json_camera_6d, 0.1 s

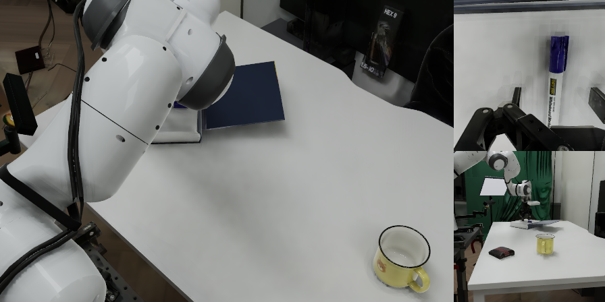R -163 -124 1344, 0 70 72, -2 72 -70, 75. Camera 938, 0 -69 -72
{"arm": {"position": [-0.163, -0.124, 1.344], "rotation": [1.000, 0.011, -0.011, -0.016, 0.719, -0.695], "gripper": 0.075}}

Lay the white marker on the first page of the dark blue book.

{"arm": {"position": [-0.163, -0.159, 1.305], "rotation": [1.000, 0.010, -0.011, -0.015, 0.719, -0.695], "gripper": 0.084}}
